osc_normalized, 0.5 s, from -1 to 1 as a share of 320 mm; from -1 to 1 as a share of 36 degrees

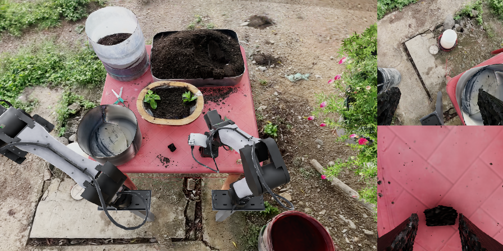R 210 -98 24, 4 30 -95, 100 -10 1, 50. L 128 466 312, 24 44 -87, 88 -48 0, 94. Camera -164 -36 962, 47 1 -88, 0 -100 -1

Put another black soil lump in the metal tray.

[-0.001, -0.001, -0.012, 0.000, 0.000, 0.006, 0.04, 0.000, 0.000, 0.000, 0.000, 0.000, 0.000, -1.00]
